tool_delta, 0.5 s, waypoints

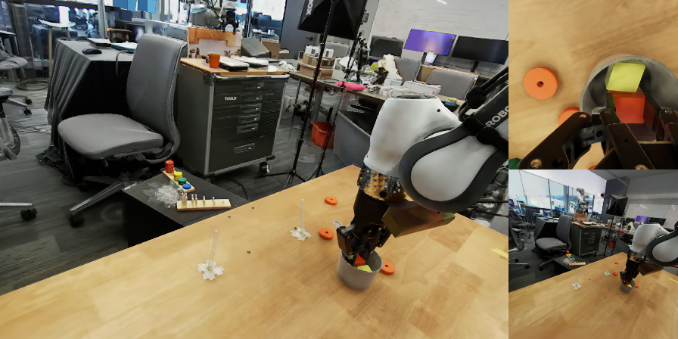R 270 420 470, 1 100 -2, -92 0 -40, 33. Camera 464, 6 45 89, 99 -13 0

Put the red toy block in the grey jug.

R490499504500497500467
